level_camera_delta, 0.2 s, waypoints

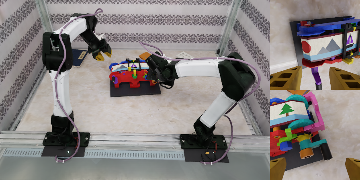R 126 685 818, 3 68 74, 97 16 -18, 78. L -151 636 924, 47 87 12, 88 -47 -2, 33. Camera 820, 0 69 73, 100 0 0

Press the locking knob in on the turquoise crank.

R493508509487478487501 L500500500500500500501
